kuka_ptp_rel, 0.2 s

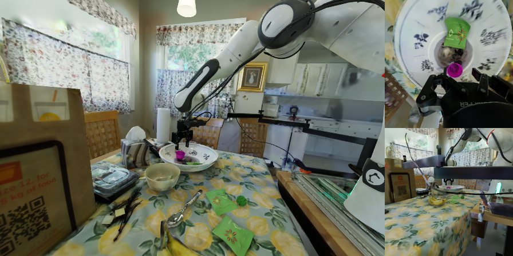R joints -29 51 -4 -85 5 136 -2, 603 -372 88, 0 1 -100, 54 84 1, 79. Camera 439 352 370, 15 -97 -21, -98 -17 8

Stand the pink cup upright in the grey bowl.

PTP_REL {A1 0.00, A2 0.16, A3 -0.01, A4 0.19, A5 0.02, A6 -0.03, A7 -0.01}
GRIP(78.9)
